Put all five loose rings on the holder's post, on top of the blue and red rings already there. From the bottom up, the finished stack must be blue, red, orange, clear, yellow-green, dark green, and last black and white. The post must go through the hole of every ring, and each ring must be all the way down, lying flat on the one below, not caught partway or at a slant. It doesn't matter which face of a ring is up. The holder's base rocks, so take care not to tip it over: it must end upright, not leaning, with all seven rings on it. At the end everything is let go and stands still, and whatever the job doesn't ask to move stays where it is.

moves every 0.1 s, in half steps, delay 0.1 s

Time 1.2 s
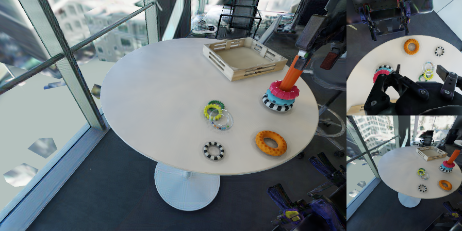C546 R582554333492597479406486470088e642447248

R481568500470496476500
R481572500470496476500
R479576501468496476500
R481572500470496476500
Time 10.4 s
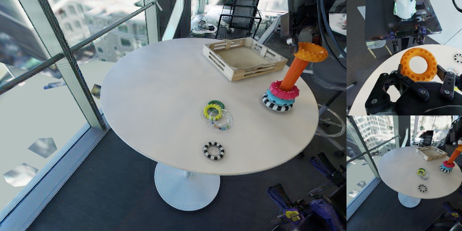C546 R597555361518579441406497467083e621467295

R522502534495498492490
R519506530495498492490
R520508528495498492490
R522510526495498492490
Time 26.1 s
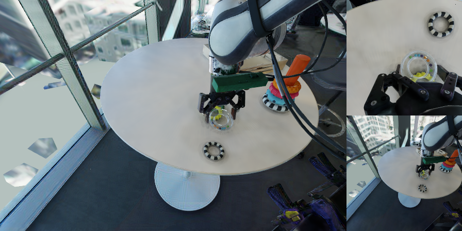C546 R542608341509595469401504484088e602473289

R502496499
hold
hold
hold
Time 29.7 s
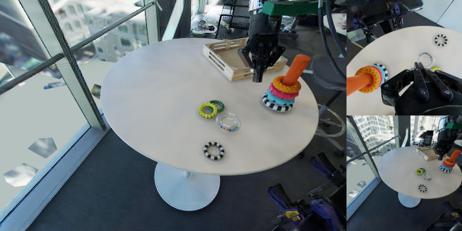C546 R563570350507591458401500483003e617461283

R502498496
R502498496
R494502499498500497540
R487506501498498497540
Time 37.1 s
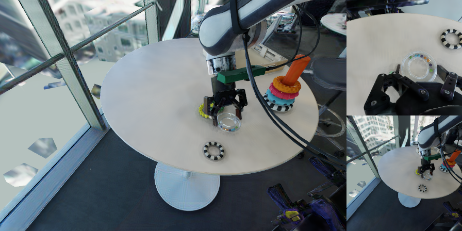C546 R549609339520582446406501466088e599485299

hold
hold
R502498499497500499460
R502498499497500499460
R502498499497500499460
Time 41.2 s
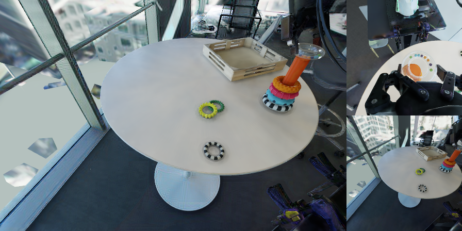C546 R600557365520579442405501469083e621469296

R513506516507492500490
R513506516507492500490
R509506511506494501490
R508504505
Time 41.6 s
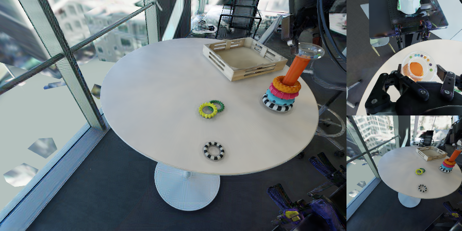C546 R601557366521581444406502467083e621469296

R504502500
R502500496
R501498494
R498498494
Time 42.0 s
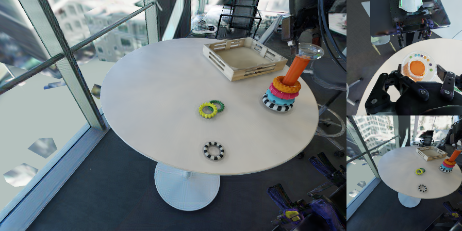C546 R602558367521581446406502466083e622468296

R498496494
R498496494
R500496496
hold
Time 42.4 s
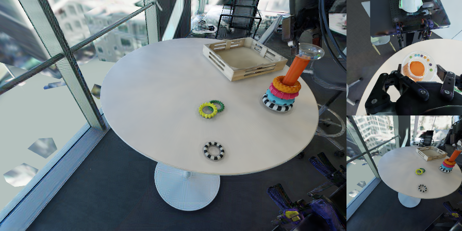C546 R602558367521581446406502466083e622468296

hold
hold
hold
R498502504
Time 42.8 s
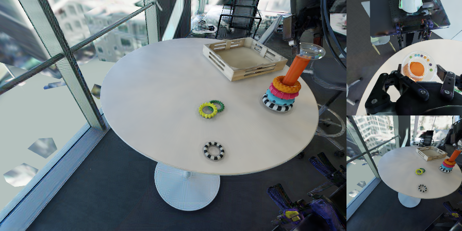C546 R602558366521581446406501466083e622468296

R497502507
R497510507
R497516507
R497524507
R499532506
R499538506
R499542506
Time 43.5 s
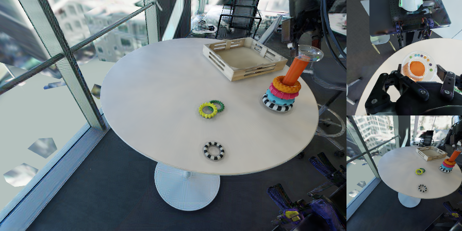C546 R602560366521582446406501466083e622468296

R499550506
R499556506
R498560504
R498560504
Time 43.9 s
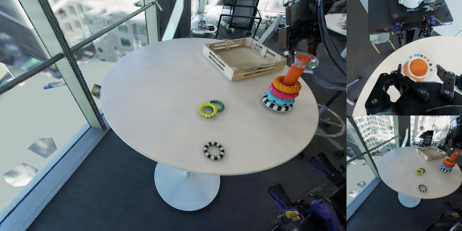C546 R602566366521582446406501466083e622469297

R498560504
R496556505
R496544505
R496538505
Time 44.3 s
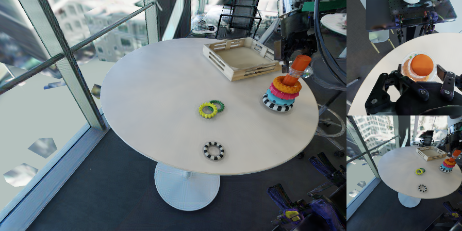C546 R602574366521582446406502465083e621470298

R497534507
R497530507
R496530505
R496526505
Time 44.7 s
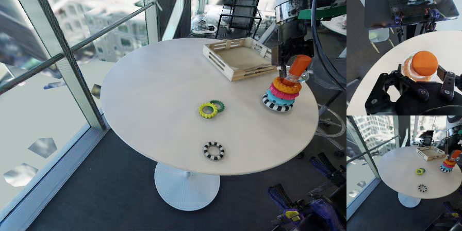C546 R603578366521582446406502465083e620472299

R496526505
R496526505
R496526505
R496520505
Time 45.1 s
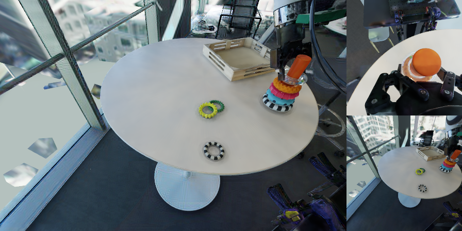C546 R603580366522582447406502465083e620472300

R496516505
R496512505
R495510503
R495510503
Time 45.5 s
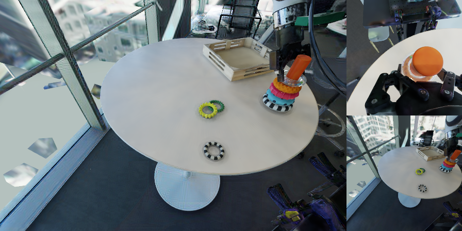C546 R603582366522582446406502465083e620473300

R493508504
R494506506
R494504506
R494500506
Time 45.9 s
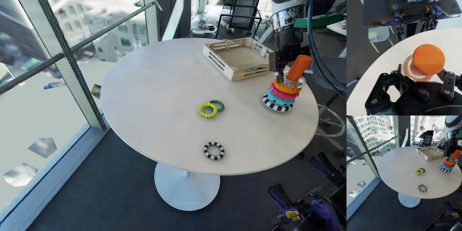C546 R603583366522581446406502465083e620473301

R495498503
R497496502
hold
hold
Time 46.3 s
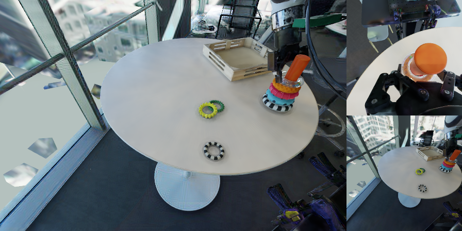C546 R602583367521582446406501466083e619474301

hold
R502498496
R502498496
R502498496
R502498496
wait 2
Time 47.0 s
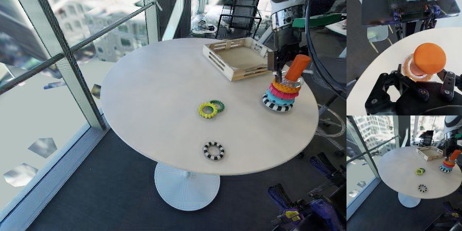C546 R602583367521581446406501466083e619474302

hold
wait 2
R501498502500500500514
R501498502500500500505
R501498502500500500505
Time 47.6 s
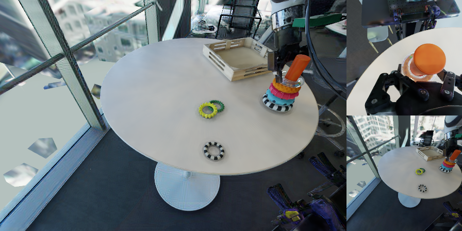C546 R602583367521581446406501466083e619474302

R498498501500500500505
R494482513
R491466523
R472458537504500500500
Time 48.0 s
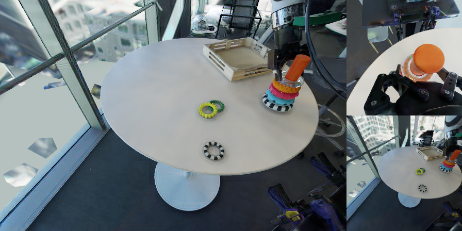C546 R602581367521581445406501466088e619474302

R455460545510502501500
R430476543517502501500
R413492535520502501500
R400504529523502499500
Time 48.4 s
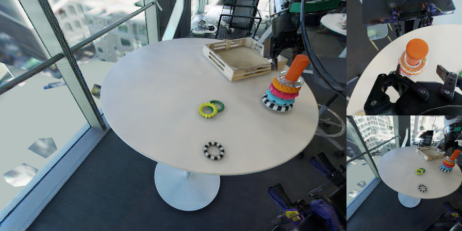C546 R596575373519584449405502468088e618475302

R423512524520500501500
R422520519523502502500
R420524516527504504500
R410526512531504504500
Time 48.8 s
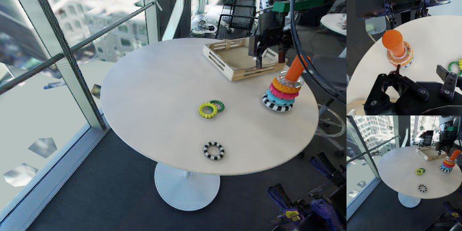C546 R584575376519588457405506469088e614475300

R427522504525502505500
R424522489527502504500
R424522482529504505500
R417522475535504506500
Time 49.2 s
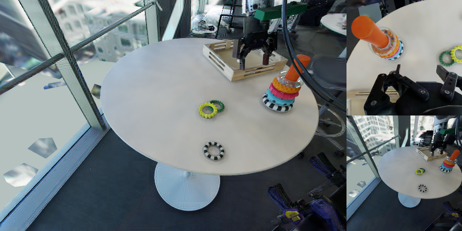C546 R571578378517593468404508472088e611475298

R438514473529502505500
R441512464529502505500
R443514460531502504500
R439520456535502503500
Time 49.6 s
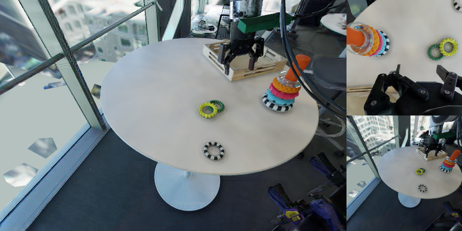C546 R559582375513597479403508477088e608472293

R452516459530498502500
R451518450528498503500
R449520447529500505500
R444522443532500506500
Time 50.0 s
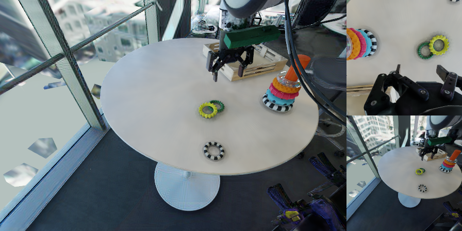C546 R548586371512599492402510480088e606470288

R459516451527498504500
R459520443525498503500
R459524441527498504500
R454530437528498506500
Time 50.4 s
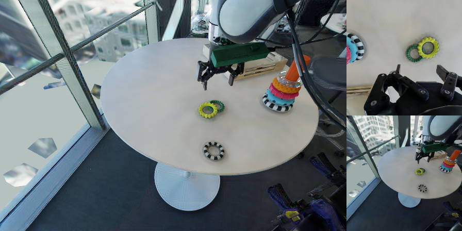C546 R539590365510599503402511484088e604468284

R470522446522496505500
R477530450517496504500
R487532461514496503500
R493528474512496504500
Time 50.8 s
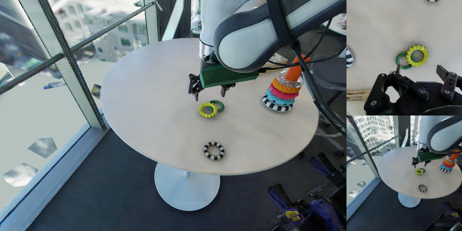C546 R533596357509599511402511486088e601468280

R497534485509494503500
R501538494508494502500
R504538500507494500500
R504536502507494500500
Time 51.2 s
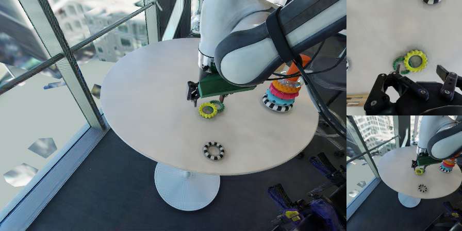C546 R532600355509599513401510487088e599469280

R501530502507492503500
R498524501507492503500
R497518499507492503500
R497516499506492501500
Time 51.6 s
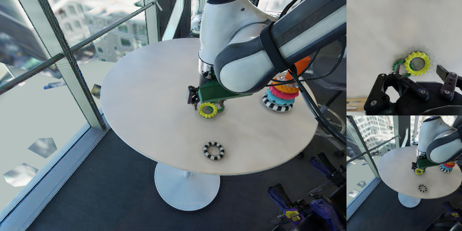C546 R533605356509599513401510487088e598471281

R497516499506492501500
R497516499506492501500
R496516500507492503500
R496512500507492503500
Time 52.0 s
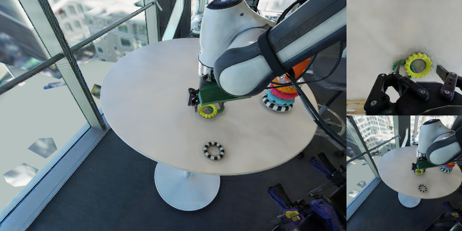C546 R533607356509599513401511487088e597472282

R494506499506492501500
R494504499506492501500
R494500499506492501500
R496502498504494502500
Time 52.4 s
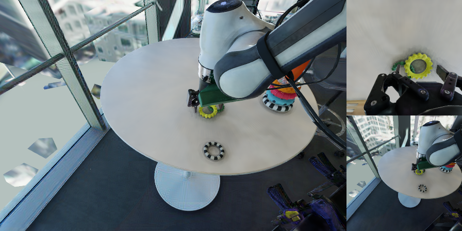C546 R533608356509599514401511486088e597472282

R498502494
R503502493
R504500495
R503498498
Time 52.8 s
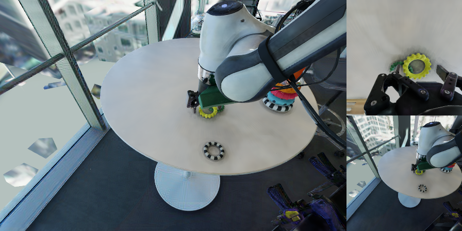C546 R532608356507599516402510484088e597472282

R502496499
R502494499
R502494499
R502494499
R502494499
R502496499
hold
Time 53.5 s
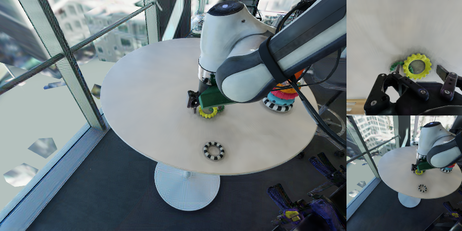C546 R532608356507598516402510484088e597472282

hold
hold
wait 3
R500500500500500500460
R499500498500500500460
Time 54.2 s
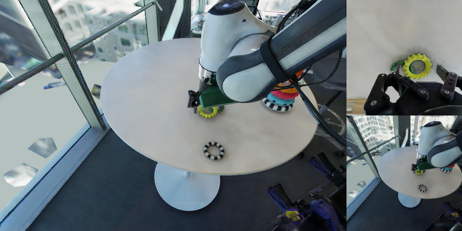C546 R533608356507598516402510484087e597472282

R501500497500500500460
R501500497500500500460
R501500497500500500460
R501500497500500500460
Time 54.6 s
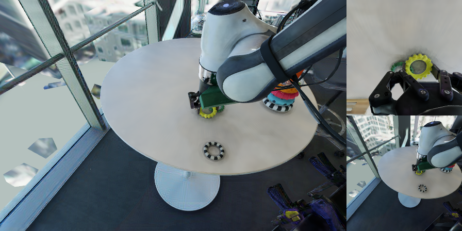C546 R533608356507598516402510484064e597472282

R499478498500500500460
R498454497500500500460
R513416499
R532386498496500500490
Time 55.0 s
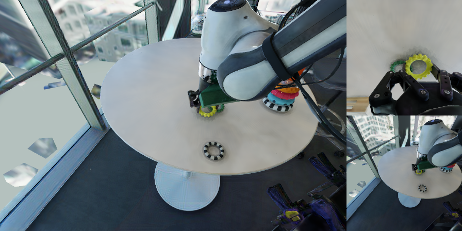C546 R532605356506598516402509484064e599470281

R559368500494500502490
R579360501492498503490
R598366504489498505490
R608376502487496506490
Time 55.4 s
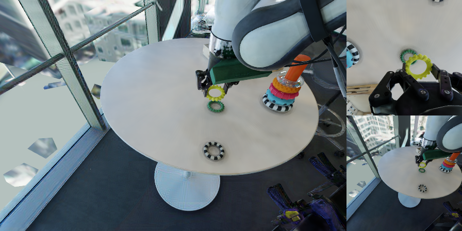C546 R538587358505598517401508486064e608462276

R614388503487496506490
R616396504487496506490
R622406505487496509490
R623412506487494509490
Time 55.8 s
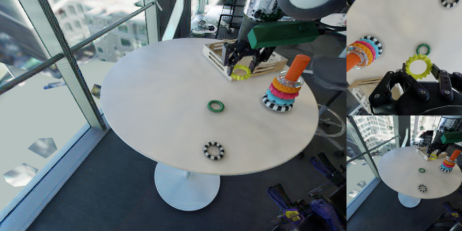C546 R555569361503599513401505486064e621454269

R614430507488494508490
R601444506490494506490
R589456505490494506490
R557472499492494505490
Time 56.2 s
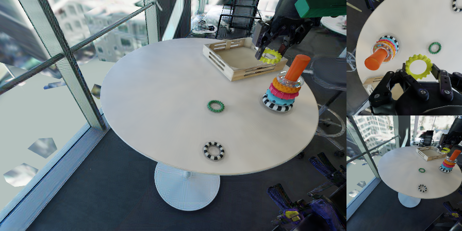C546 R574559364500600510401501486064e632450263

R557478504492496505490
R564482507492496505490
R576482511492496505490
R563484509493494504490
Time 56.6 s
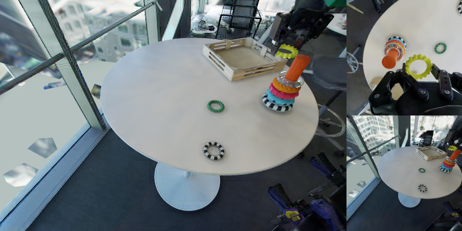C546 R584556366499600507401500486064e636449260

R558492508494494506490
R547500506494494506490
R544504505494496506490
R539506508496496505490
